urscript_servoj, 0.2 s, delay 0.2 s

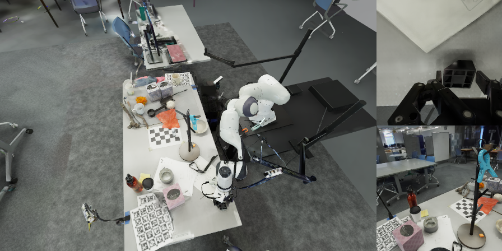R joints 10 73 41 -81 -45 153 -22, 532 551 23, 4 38 -93, -99 12 1, 62. Camera 811 676 1298, -15 -53 -83, -96 28 0
servoj([0.1707, 1.2727, 0.7112, -1.4170, -0.7881, 2.6738, -0.3838])
rq_move(75)

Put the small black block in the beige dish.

servoj([0.1831, 1.2735, 0.7006, -1.4056, -0.7912, 2.6695, -0.3779])
rq_move(225)
